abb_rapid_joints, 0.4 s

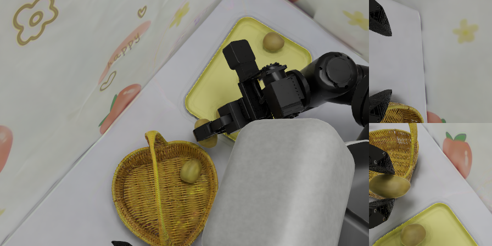R joints 32 -33 3 -144 -115 30 -68, 240 -119 121, 31 38 -87, -44 -76 -49, 43. L joints 58 15 4 -144 12 26 3, 279 233 106, 82 -11 -56, -15 -99 -2, 92. Camera 169 59 1116, 12 -17 -98, -81 -59 0
T_ROB_R: MoveAbsJ [32.5,-33.3,2.6,-144.0,-114.9,29.6,-68.0], vmax, fine, tool0;
T_ROB_R: g_MoveTo 42.6;
T_ROB_L: MoveAbsJ [58.4,14.9,4.5,-144.5,11.8,25.8,2.6], vmax, fine, tool0;
T_ROB_L: g_MoveTo 92.4;

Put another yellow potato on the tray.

T_ROB_R: MoveAbsJ [42.3,-36.1,-10.0,-140.1,-111.8,29.9,-61.5], vmax, fine, tool0;
T_ROB_R: g_MoveTo 0.0;
